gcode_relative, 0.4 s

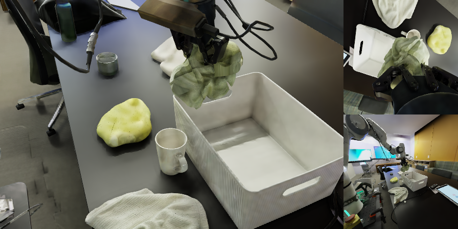R 628 254 313, 13 5 -99, -45 89 -1, 44. Camera 329 -349 695, 28 74 -61, 93 -36 0

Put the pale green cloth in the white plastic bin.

G91 G1 X51.1 Y-9.9 Z-1.7 A1.2 B-1.0 C-10.6 S5.5
